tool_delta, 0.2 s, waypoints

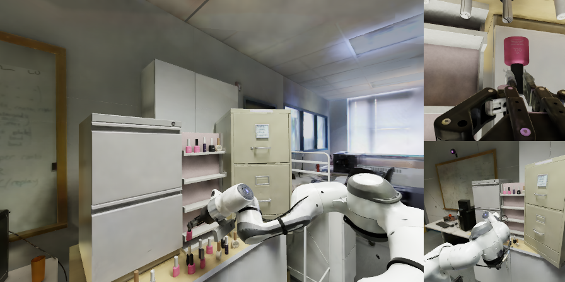R -106 391 794, -66 59 47, -60 -2 -80, 16. Camera 573, 0 -1 100, 100 1 0

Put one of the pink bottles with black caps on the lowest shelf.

R483423519508504503484
